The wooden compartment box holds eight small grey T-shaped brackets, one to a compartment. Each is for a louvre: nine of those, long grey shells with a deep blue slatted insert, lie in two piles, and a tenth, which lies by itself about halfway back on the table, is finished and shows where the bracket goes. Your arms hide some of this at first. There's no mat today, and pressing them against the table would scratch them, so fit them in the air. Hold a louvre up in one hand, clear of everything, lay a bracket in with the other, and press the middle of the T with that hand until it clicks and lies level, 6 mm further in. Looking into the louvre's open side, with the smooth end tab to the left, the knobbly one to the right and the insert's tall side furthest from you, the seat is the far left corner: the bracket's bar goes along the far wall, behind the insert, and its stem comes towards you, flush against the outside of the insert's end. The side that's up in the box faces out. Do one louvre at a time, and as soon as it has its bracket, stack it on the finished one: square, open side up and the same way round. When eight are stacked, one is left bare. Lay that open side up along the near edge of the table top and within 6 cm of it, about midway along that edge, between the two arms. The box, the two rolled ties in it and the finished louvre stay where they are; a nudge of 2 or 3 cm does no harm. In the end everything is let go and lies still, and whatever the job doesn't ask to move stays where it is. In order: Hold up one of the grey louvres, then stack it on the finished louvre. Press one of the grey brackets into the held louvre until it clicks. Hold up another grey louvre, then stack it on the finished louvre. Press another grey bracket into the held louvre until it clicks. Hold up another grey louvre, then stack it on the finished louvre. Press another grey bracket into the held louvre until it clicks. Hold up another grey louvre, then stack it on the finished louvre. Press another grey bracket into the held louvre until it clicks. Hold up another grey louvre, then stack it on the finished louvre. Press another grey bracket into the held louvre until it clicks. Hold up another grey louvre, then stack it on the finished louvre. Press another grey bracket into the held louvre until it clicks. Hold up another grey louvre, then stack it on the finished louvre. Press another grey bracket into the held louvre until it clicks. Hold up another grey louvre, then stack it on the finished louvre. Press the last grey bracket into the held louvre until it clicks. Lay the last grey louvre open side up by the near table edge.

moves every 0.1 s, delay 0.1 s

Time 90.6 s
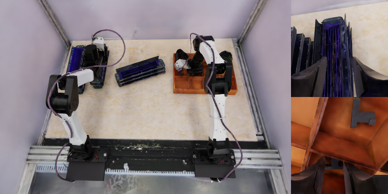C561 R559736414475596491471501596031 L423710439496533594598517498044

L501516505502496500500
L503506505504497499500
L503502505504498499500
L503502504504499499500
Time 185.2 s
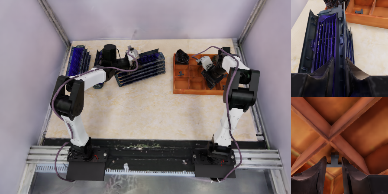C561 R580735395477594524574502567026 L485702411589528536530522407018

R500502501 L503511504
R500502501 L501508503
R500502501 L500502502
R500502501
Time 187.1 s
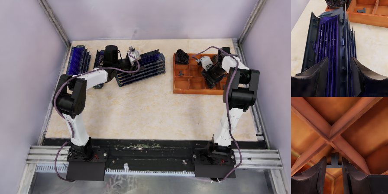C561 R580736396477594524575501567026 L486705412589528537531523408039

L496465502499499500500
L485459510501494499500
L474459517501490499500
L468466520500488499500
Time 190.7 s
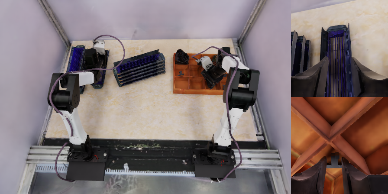C561 R580736396477594524575501567026 L423715439501531595598518493039

L495514499500496499500
L496514499500497499500
L497514498
L497511498
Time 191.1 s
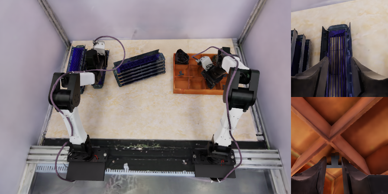C561 R580736396477594524575501567026 L422717439500531595598518494039

L497508499
L497507499
L497508499
L497508498
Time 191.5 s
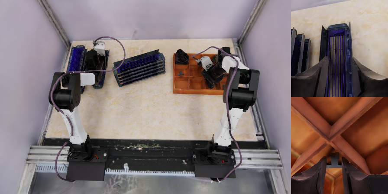C561 R580736396477594524575501567026 L422717439500530595598517495039

L498506498
L498502499
hold
hold
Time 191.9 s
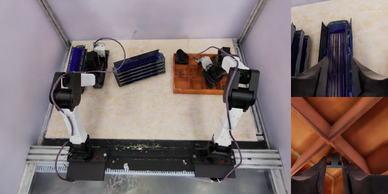C561 R580736396477594524575501567026 L422719439498531595598517496039

hold
hold
L502503500500500500505
L503506501500500500505
L507515501
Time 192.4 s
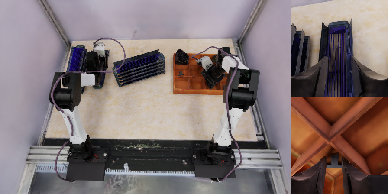C561 R580736396477594524575501567026 L421719439498530595599517497043

L511524500
L510520500
L507519499
L502513501
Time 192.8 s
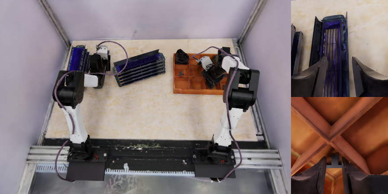C561 R580736396477594524575501567026 L424726438498532595598517496043

L500509501
L501512500
L501510500
L501509501
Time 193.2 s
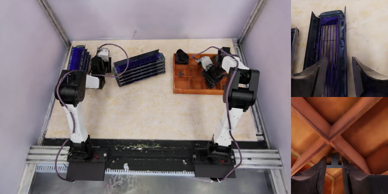C561 R580736396477594524575501567026 L424730438498532595598517496043

L501509501
L501507500
L501508500
L501508500
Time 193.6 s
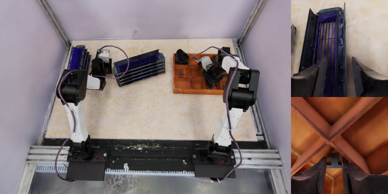C561 R580736396477594524575501567026 L424733438498531595598517497043

L501506500
L501504500
hold
hold
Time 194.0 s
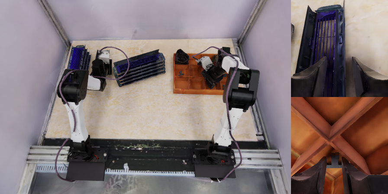C561 R580736396477594524575501567026 L424734438498531595598517497043

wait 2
R499500501
R498500502
R498500502
R498500502
R498500502
R499500502
R499499503501500500482 L500500499500500500460
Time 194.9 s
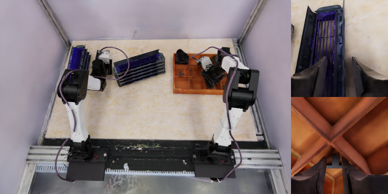C561 R579736395477594524574502567026 L424734438498531595598517497043

R500498503501500500482 L500500499500500500460
R500498502501500500488 L500500500500500500471
R500498500 L501502499499501500483
R500498500 L501502499499501500483
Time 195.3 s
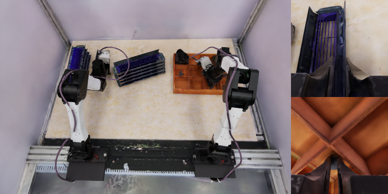C561 R579736396477594524574501567011 L424734439497530595599517497018

R500498500 L501502499499501500483
R500498500 L501499499
R500498500 L500496499
R500498500 L500488499
R500498500 L500480499
R500498500 L500471496
R500498500 L501461492499502500490
R500498500 L502451486501504500490
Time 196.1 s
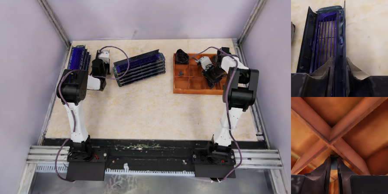C561 R579736396477594524574501567011 L424733437497534594598517497018

R500498500 L504441482503506500490
R500498500 L504447488505505500490
R500498500 L505445487506506500490
L505448483505507500490
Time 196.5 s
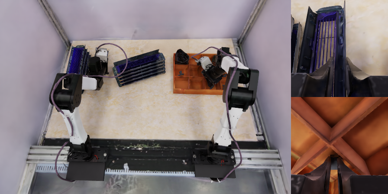C561 R579736396477594524574501567011 L424724432500535594598516494018

L505452478504508501490
L505445477505509501490
L505441477506509501490
L505442474505510501490
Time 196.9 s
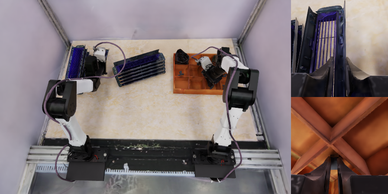C561 R579736396477594524574501567011 L426715425506535593598515488018

L503455481505508502490
L503458479504508502490
L504461476503508502490
L504457469502510502490
